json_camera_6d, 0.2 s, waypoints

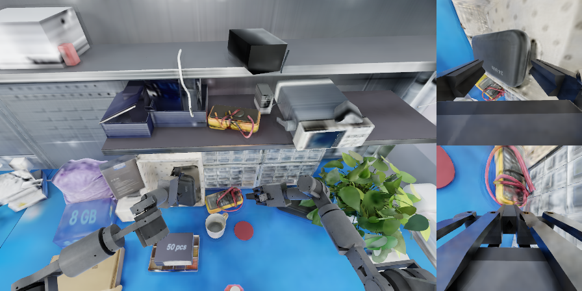R 149 239 982, -59 23 78, -24 -97 10, 0. L -156 160 863, 10 3 99, 9 -100 2, 74. Base. Camera 926, -1 -72 -69
{"right": {"position": [0.149, 0.239, 0.982], "rotation": [-0.775, 0.125, -0.619, -0.237, -0.966, 0.102], "gripper": 0.000}, "left": {"position": [-0.156, 0.160, 0.863], "rotation": [-0.991, -0.089, 0.101, 0.092, -0.996, 0.022], "gripper": 0.074}, "base": [0.000, 0.000, 0.000]}

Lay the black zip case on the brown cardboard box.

{"right": {"position": [0.149, 0.239, 0.982], "rotation": [-0.775, 0.125, -0.619, -0.238, -0.966, 0.103], "gripper": 0.000}, "left": {"position": [-0.157, 0.154, 0.872], "rotation": [-0.991, -0.093, 0.097, 0.096, -0.995, 0.022], "gripper": 0.074}, "base": [0.000, 0.000, 0.000]}
